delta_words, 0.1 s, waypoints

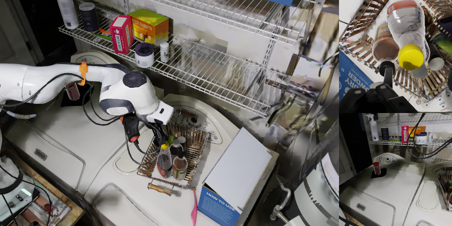R -37 898 624, 19 98 7, -32 0 95, 63. Camera 1210, 0 77 64, 100 0 0

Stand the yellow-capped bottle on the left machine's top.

R right 10 down 40 away 1 tipaway 0 close 1
